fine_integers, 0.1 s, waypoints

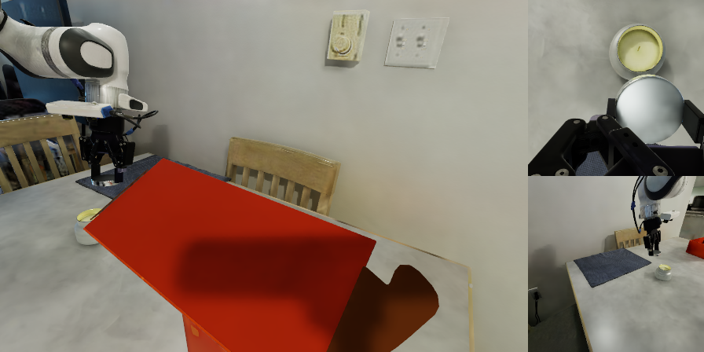R 603 221 127, -26 -10 -96, -34 94 -1, 63. Camera 321 -436 416, 76 51 -41, 57 -82 3
60338,22134,12692,4926,-28256,762,6268

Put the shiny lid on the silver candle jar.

57417,21042,10922,4890,-28369,676,5235
